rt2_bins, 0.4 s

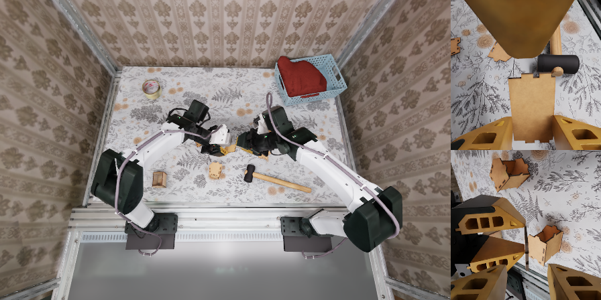R 278 -39 168, 11 69 -72, -14 -71 -69, 29. L 283 17 129, -15 -77 -62, -98 18 2, 30. Camera 23 21 850, 33 0 -94, 2 -100 1

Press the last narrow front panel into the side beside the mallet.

0 130 135 123 128 128 128 179 128 127 129 126 127 128 201
